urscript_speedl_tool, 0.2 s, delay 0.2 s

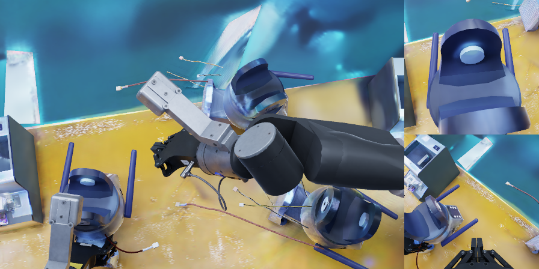R -72 803 203, -60 77 23, 58 22 79, 0. L -205 949 68, 7 85 52, 99 0 -13, 60. Camera 1004, 0 96 27, 100 0 0

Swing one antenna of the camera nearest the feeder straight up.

speedl(in_tool([-0.064, 0.026, 0.124, 0.10, 0.15, -0.25]), a=5) # right
rq_move(255) # right
speedl(in_tool([0.002, 0.001, 0.002, 0.00, 0.00, 0.00]), a=5) # left
rq_move(83) # left
